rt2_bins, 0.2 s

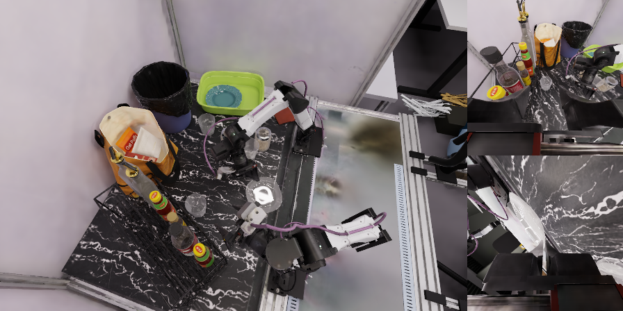R 175 23 84, -45 45 -77, 52 -57 -63, 3. L 213 281 344, 91 -41 -9, -41 -91 1, 69. Camera 142 451 972, 15 -49 -86, -96 -28 0

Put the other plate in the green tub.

0 128 128 128 128 128 128 255 128 128 128 128 128 128 49
